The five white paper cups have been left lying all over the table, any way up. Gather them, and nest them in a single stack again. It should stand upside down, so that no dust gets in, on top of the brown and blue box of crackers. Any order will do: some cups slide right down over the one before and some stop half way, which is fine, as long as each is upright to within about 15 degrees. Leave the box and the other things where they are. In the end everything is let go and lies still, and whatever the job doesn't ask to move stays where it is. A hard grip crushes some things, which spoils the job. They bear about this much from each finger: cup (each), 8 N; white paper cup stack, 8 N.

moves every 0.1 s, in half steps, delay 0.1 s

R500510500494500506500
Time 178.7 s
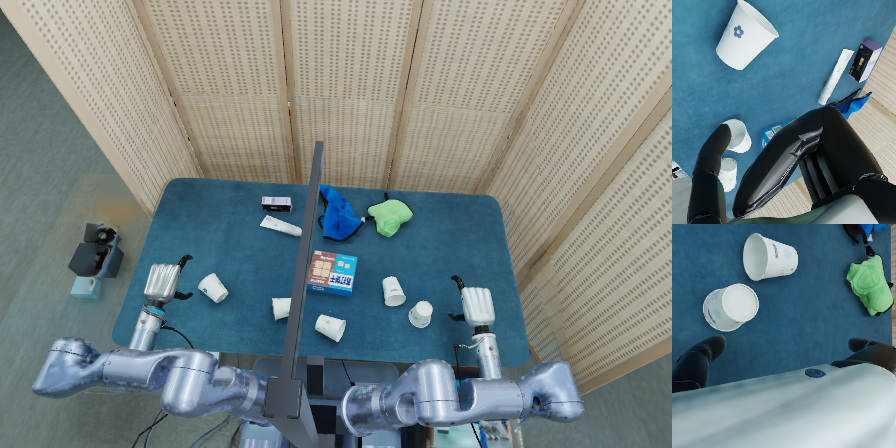C556 R591764357461576552507447584097e613701279 L396760371544576547499448585095e373693295

R500520498491500512500
R502548498479500523500
R502572496470502533500
R500596496462506540500
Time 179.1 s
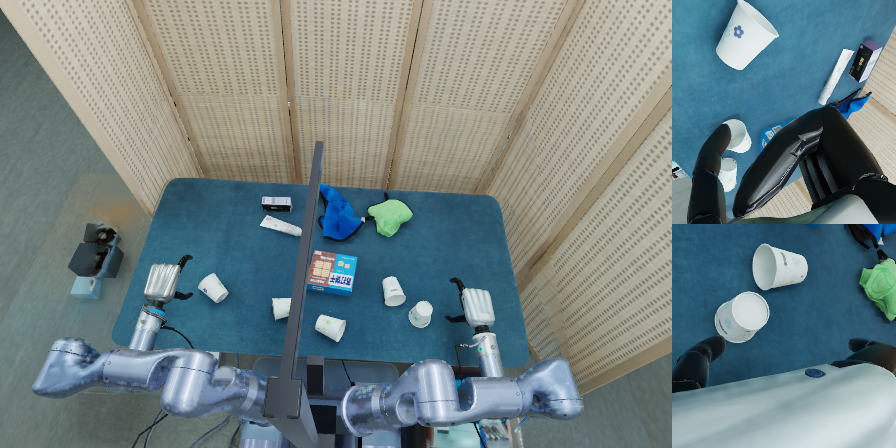C556 R591771357451575544514457589097e613701280 L396760371544576547499448585095e373693295

R494610496458508544500
R488608499460508538500
R484596501465508530500
R482566501477506521500
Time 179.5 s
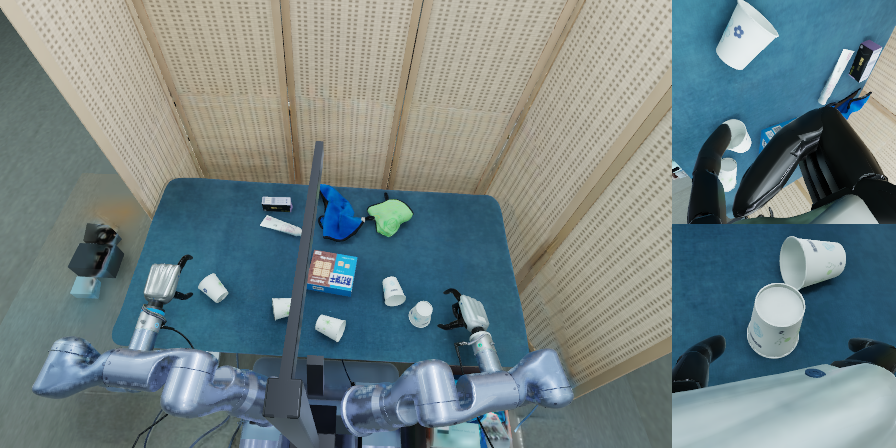C556 R590791357432568528528489595097e612705286 L396760371544576547499448585095e373693295

R484544501486504511500
R490520502494502504500
R496506502
R500500502
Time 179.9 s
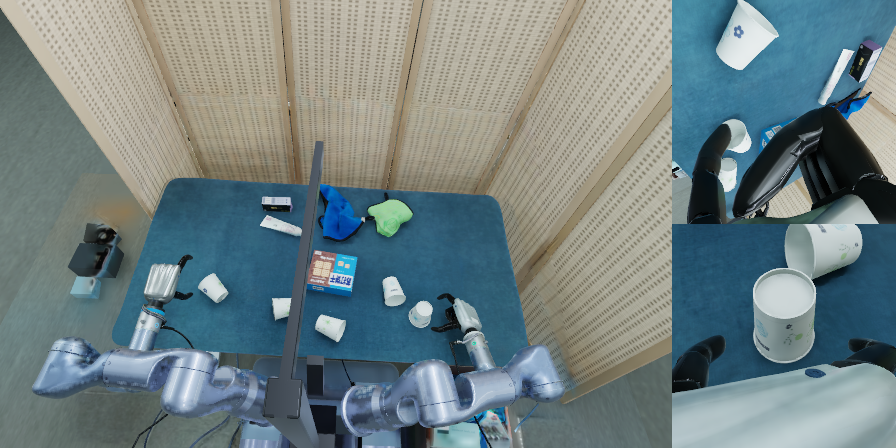C556 R588799357427565524530499595097e610708289 L396760371544576547499448585095e373693295

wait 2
R494508500
R488518503
R478528505
R472534507
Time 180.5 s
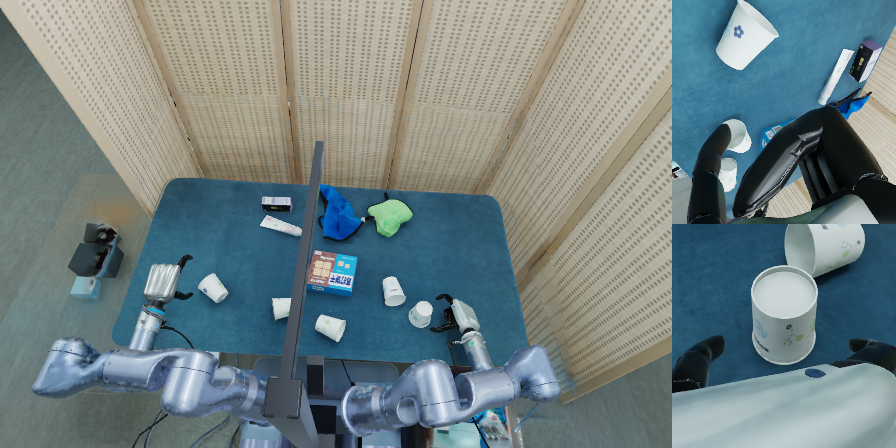C556 R586801357428565524530499595097e609710289 L396760371544576547499448585095e373693295

R470536507
R472534507
R478526507
R482518507
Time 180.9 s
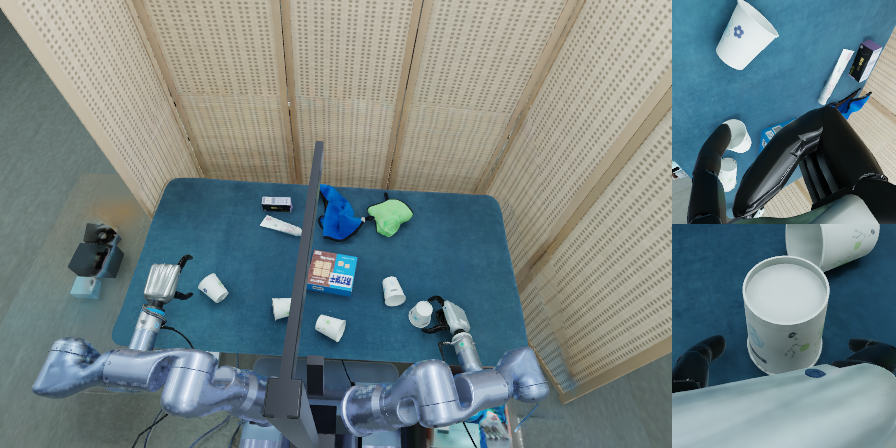C556 R581808359427565524530500595097e607717290 L396760371544576547499448585095e373693295

R490510504500500500462
R494506502500500500462
R498502500500500500484
hold
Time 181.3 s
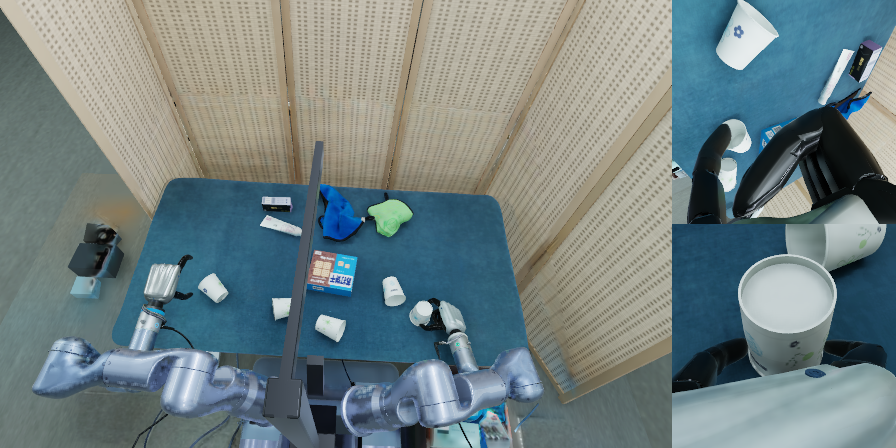C556 R580810359427564524530500595060e606719290 L396760371544576547499448585095e373693295

hold
hold
R498488502
R496476502
R490446508
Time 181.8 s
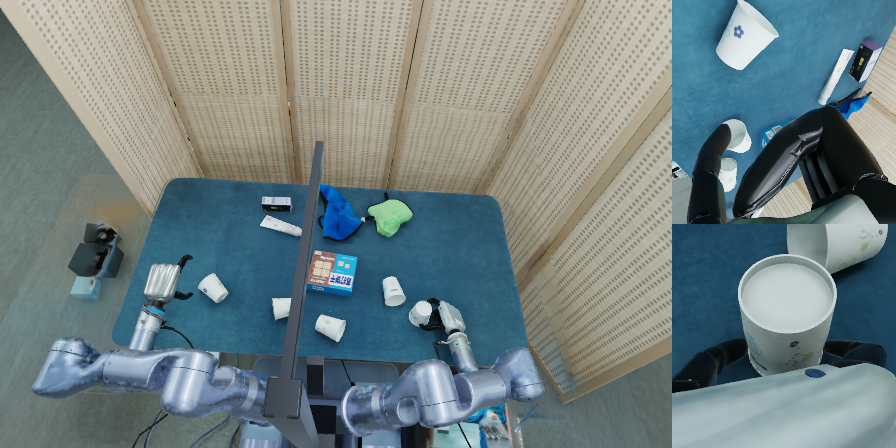C556 R579809359427564523530500595060e606717290 L396760371544576547499448585095e373693295

R483422513
R467402526
R457392532502498500500
R442392539502492500500
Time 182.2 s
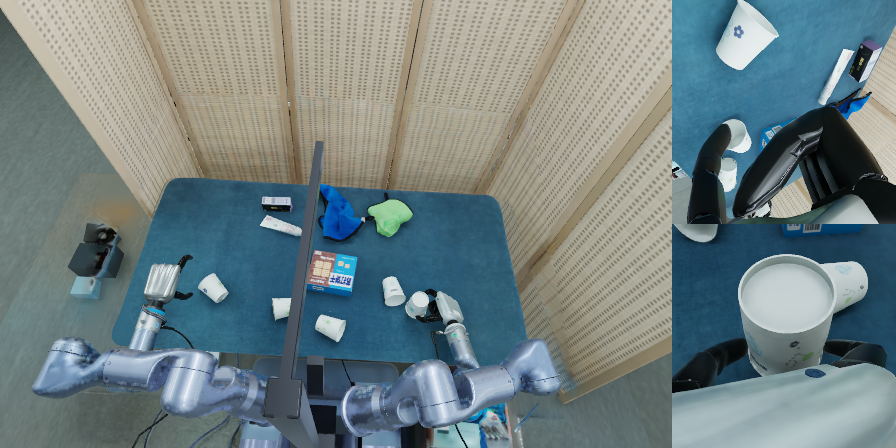C556 R574796361427565523530500595060e610708292 L396760371544576547499448585095e373693295

R436400543500490500500
R422410550500486502500
R416420554500484500500
R405438556500480500500
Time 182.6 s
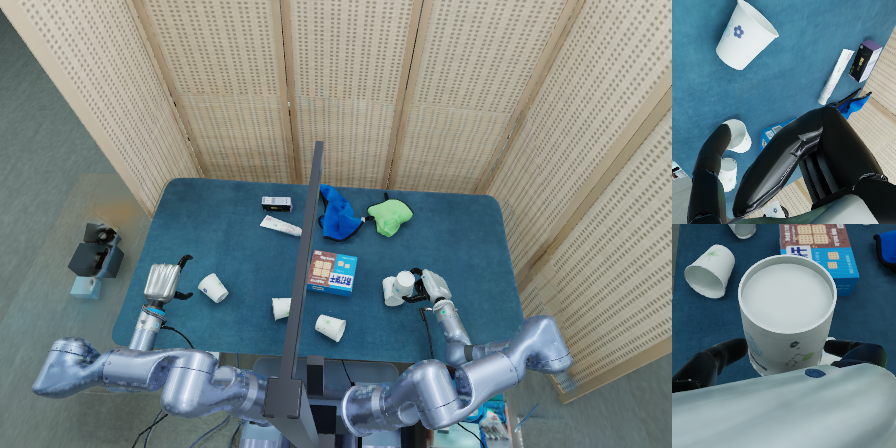C556 R558774371425564516521500598060e609692301 L396760371544576547499448585095e373693295

R395452557500478502500
R387478557500478502500
R383498558500476502500
R384526553500476502500
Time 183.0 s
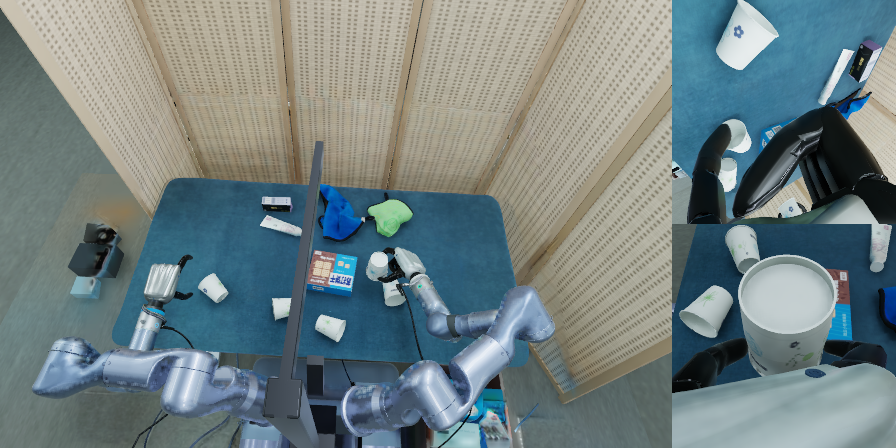C556 R537767383424564505507500600060e601688314 L396760371544576547499448585095e373693295

R388544551500476500500
R396566545498480502500
R402576541498482502500
R421578528498486500500
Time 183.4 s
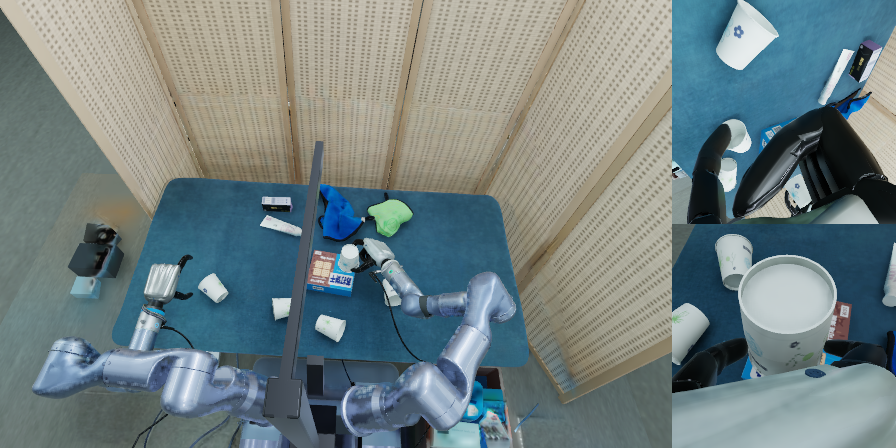C556 R517777394423564494492500600060e589698326 L396760371544576547499448585095e373693295

R433572521498488500500
R459554514500494502500
R474538505
R490518500
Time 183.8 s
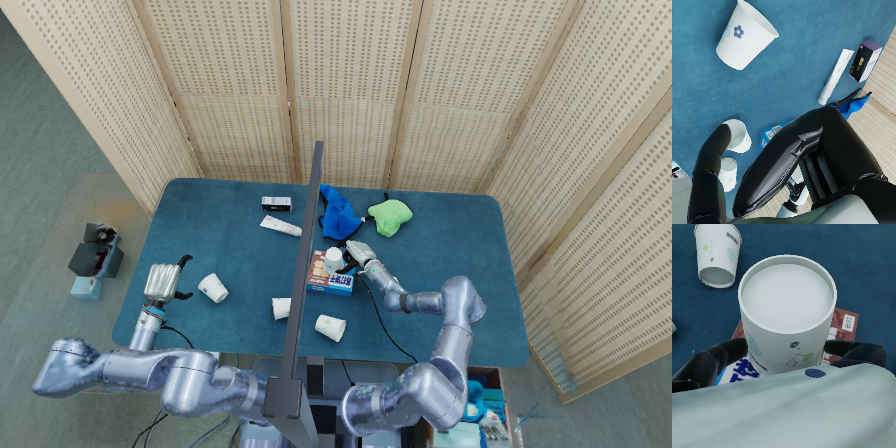C556 R506789398424564489486500599060e580710330 L396760371544576547499448585095e373693295

R496506500
hold
hold
hold
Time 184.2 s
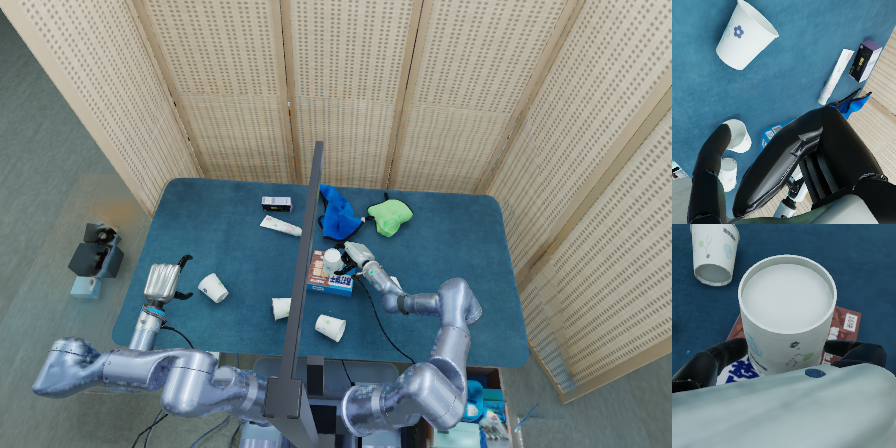C556 R505791399424564489486500599060e578713330 L396760371544576547499448585095e373693295

hold
R500504500
R500510500
R500518500
R500522498
R500520498
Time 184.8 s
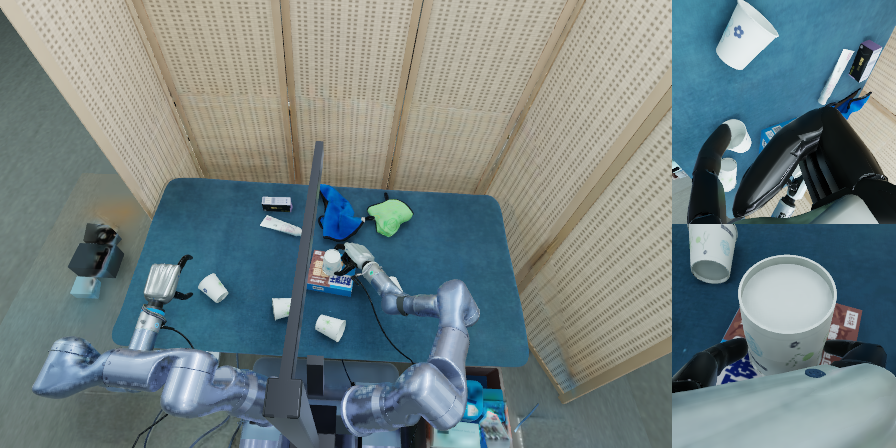C556 R505793399423563490486500599060e578715329 L396760371544576547499448585095e373693295

R498518498
R500510500500500498536
R500506498498500500536
R500502500500500500520
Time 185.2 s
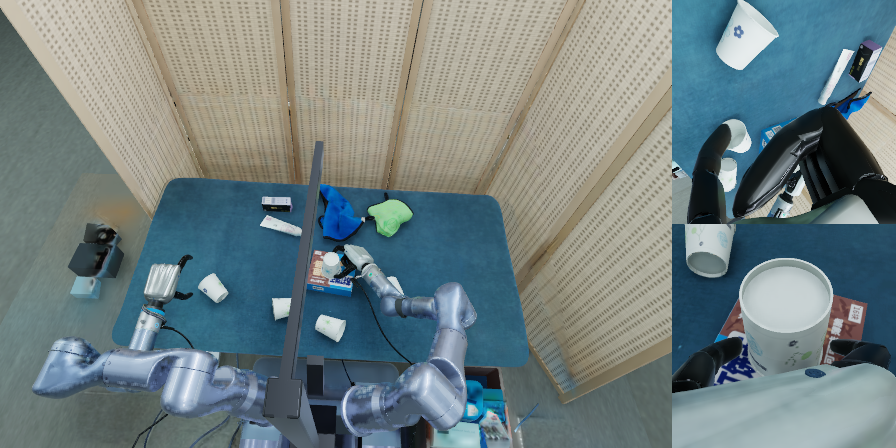C556 R505796399423563489486500599078e577717329 L396760371544576547499448585095e373693295

R502500500500500498505
R500500500
hold
hold
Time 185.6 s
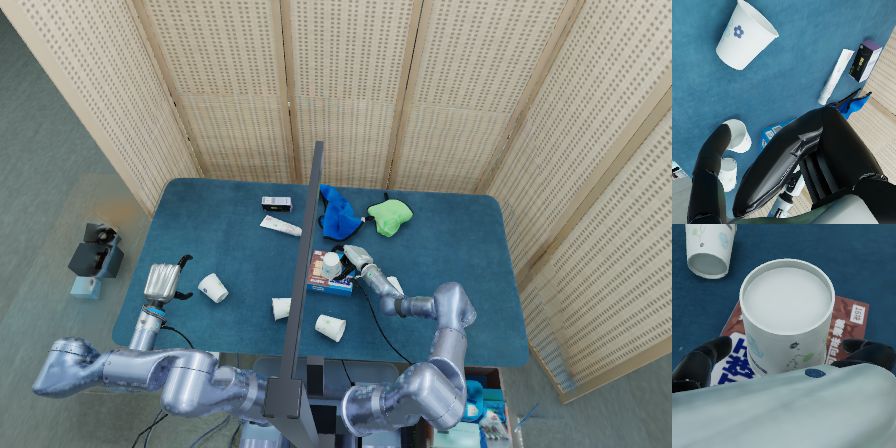C556 R505796398424564489486501599088e577717329 L396760371544576547499448585095e373693295

hold
R508486500
R512472499
R508438498
R502412490
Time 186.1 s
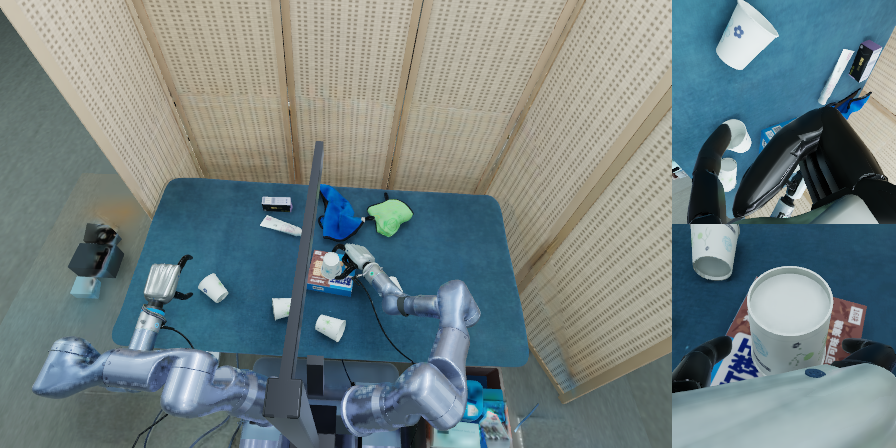C556 R506794398424564489486501599088e578714329 L396760371544576547499448585095e373693295

R475400477498498494500
R452402464493496486500
R424424451487492479500
R418450450483490471500
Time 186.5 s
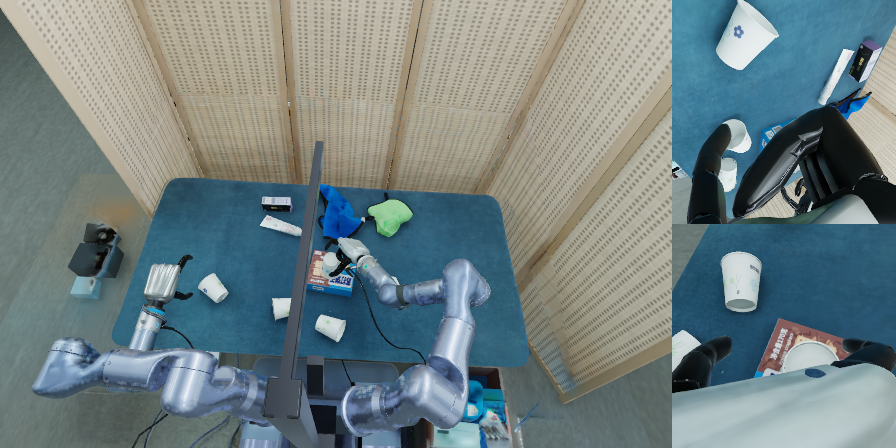C556 R499774391429569484483505598088e574692335 L396760371544576547499448585095e373693295

R403484442480486467500
R395508439478482465500
R393542433478482467500
R391562431481484473500
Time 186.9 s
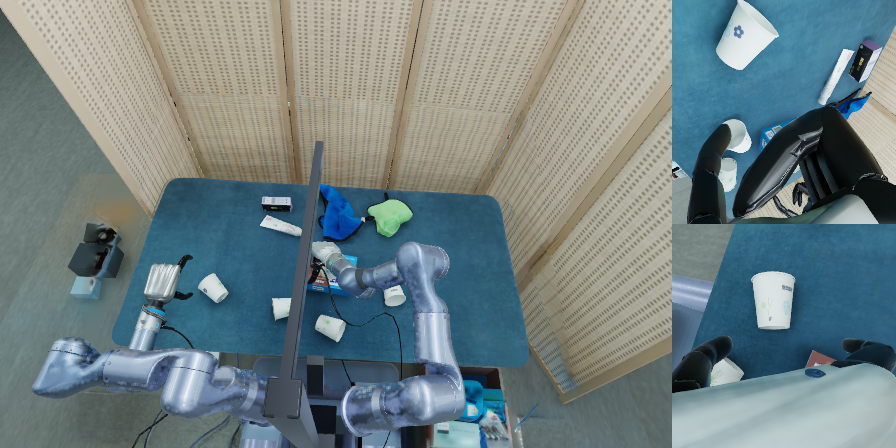C556 R481772382450581469477523595088e547673338 L396760371544576547499448585095e373693295

R413580436485490481500
R427580447490494490500
R460564464494496494500
R477544475
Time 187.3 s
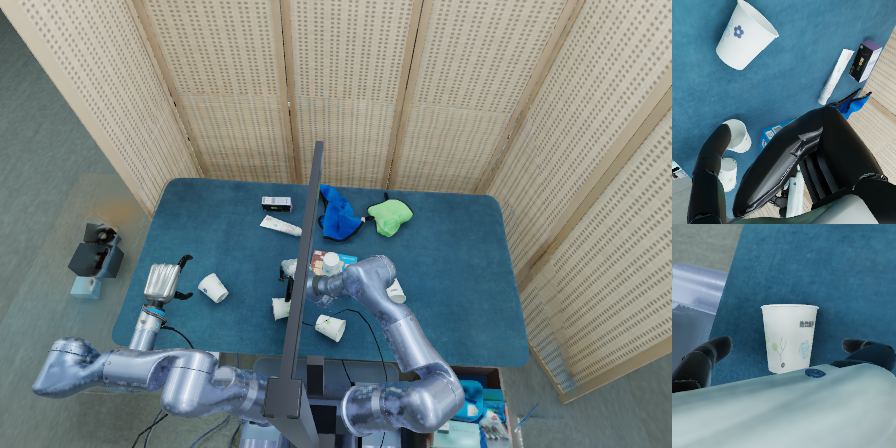C556 R464786372462583459474533591088e523677333 L396760371544576547499448585095e373693295

R491522488
R498510492
R498502496
R498502496
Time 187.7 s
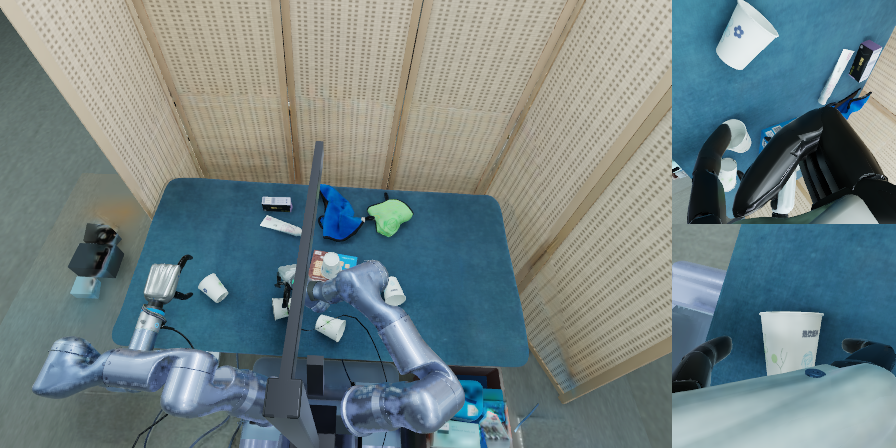C556 R463790370463583459474534591088e520681333 L396760371544576547499448585095e373693295

R500502496
R500502496
R500502496
R500502496
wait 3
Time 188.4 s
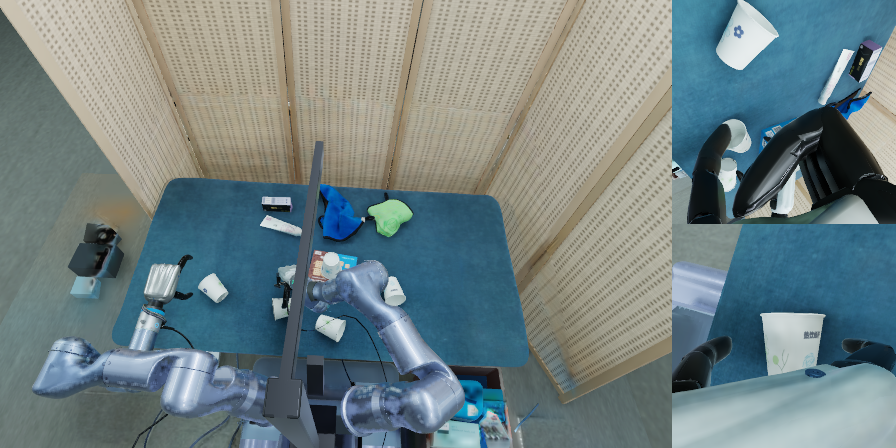C556 R463790369463583458474534590088e520681333 L396760371544576547499448585095e373693295

hold
R498510498
R494518494
R492530490
R489538488
R489542488
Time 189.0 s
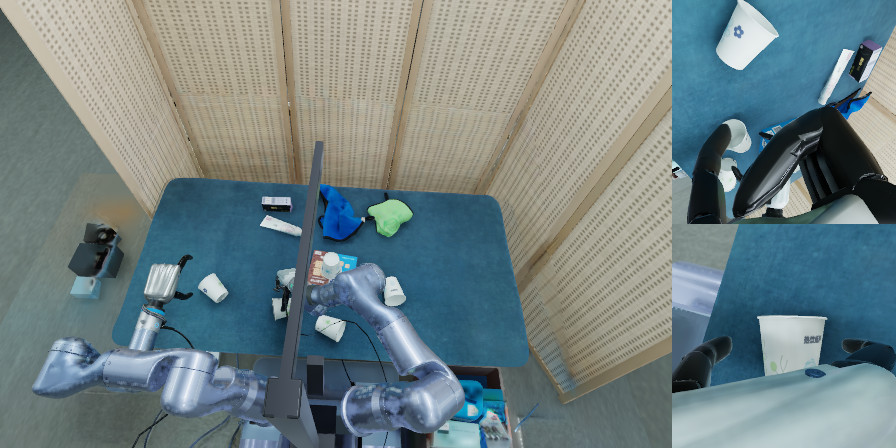C556 R461795368463583458474534590088e518685332 L396760371544576547499448585095e373693295

R490540490
R494530492
R496522494
R496512498500502502465
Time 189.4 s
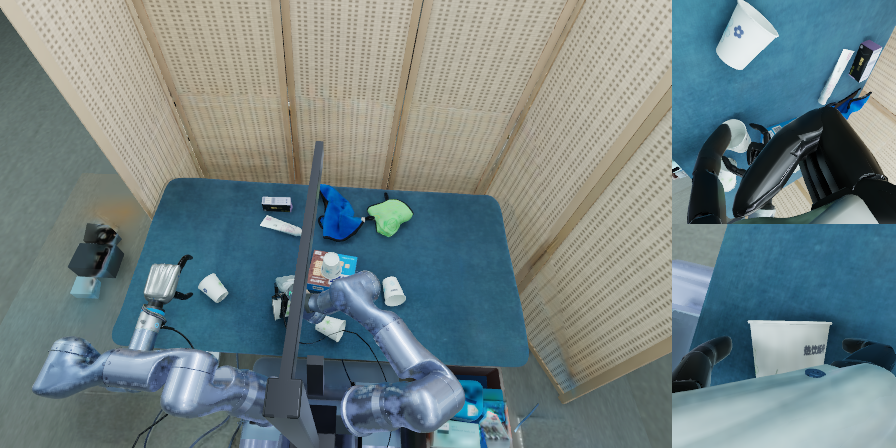C556 R460802366463583458474534590088e517692332 L396760371544576547499448585095e373693295

R498506500500502502465
R500502500500500500483
hold
hold
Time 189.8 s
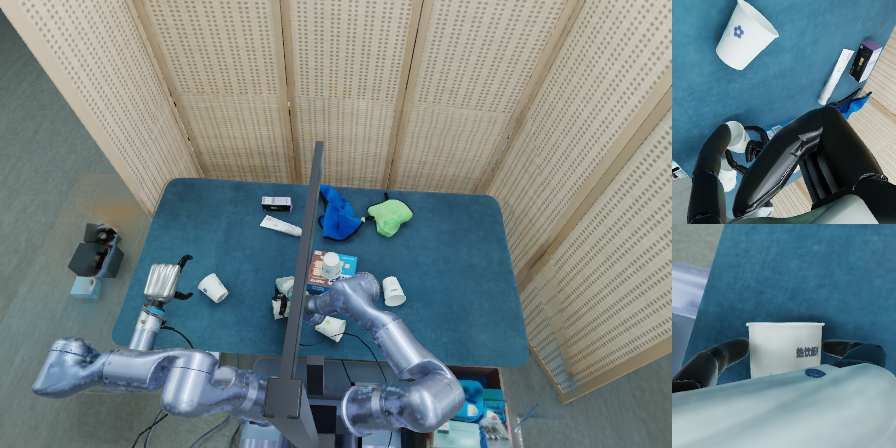C556 R459803366462583458474534590058e517693332 L396760371544576547499448585095e373693295

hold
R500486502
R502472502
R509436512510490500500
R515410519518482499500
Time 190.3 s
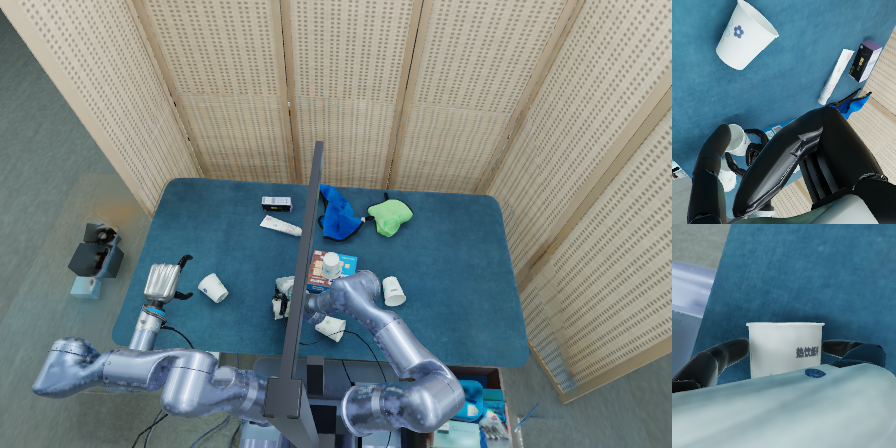C556 R460800365464583458473534590058e518689332 L396760371544576547499448585095e373693295

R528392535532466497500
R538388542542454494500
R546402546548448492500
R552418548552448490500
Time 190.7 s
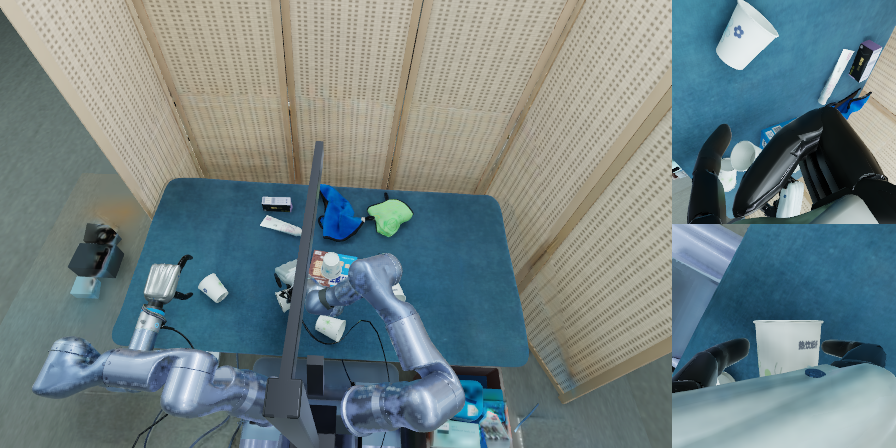C556 R466780369478592469450516585058e528676335 L396760371544576547499448585095e373693295

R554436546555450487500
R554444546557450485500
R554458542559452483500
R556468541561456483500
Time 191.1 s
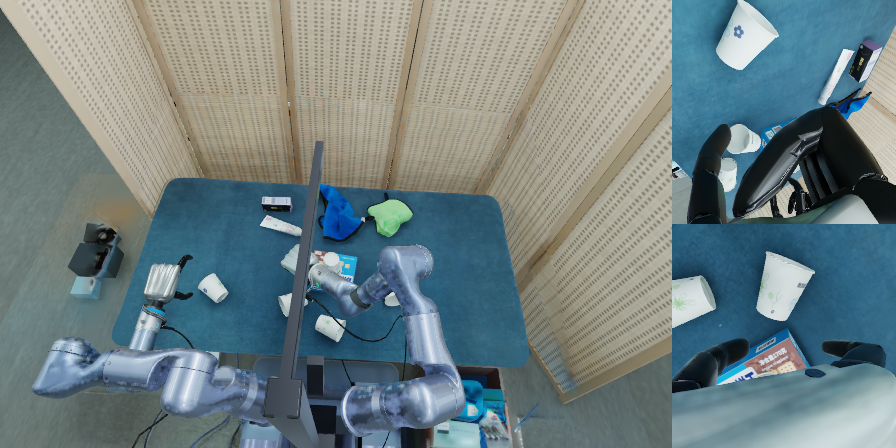C556 R477768378494600502422494562058e543672338 L396760371544576547499448585095e373693295

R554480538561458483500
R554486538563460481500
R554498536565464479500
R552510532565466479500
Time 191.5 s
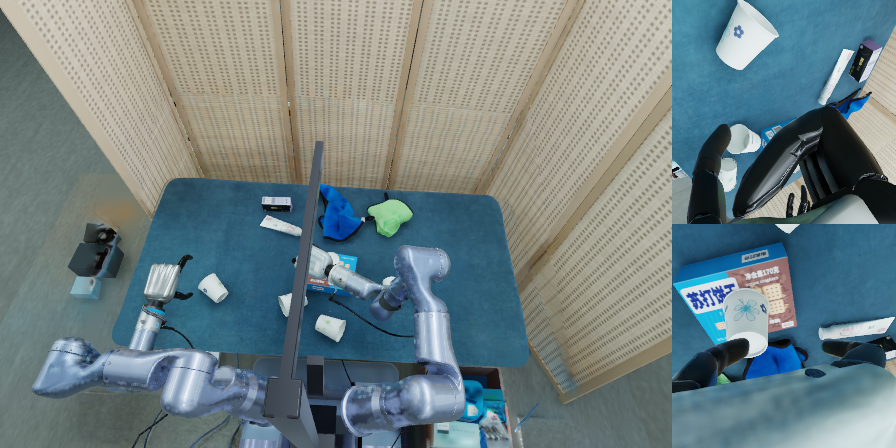C556 R488764386500589546406485530058e552679339 L396760371544576547499448585095e373693295

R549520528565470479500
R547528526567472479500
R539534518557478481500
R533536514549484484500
